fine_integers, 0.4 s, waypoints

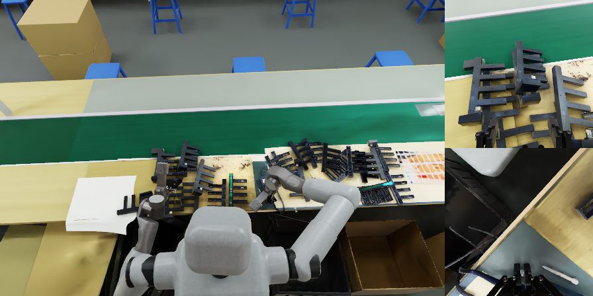R 391 -247 8, 0 2 -100, 76 65 1, 4. L 466 231 176, 80 -12 -59, -15 -99 -1, 70. Camera -136 -14 1333, 55 -1 -83, -4 -100 -2
39137,-24687,765,-13152,-28455,-246,440,46591,23054,17564,27373,-2174,13949,7020

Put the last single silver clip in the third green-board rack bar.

38638,-24666,2765,-13182,-28409,-145,0,46591,23054,17564,27373,-2174,13949,7020
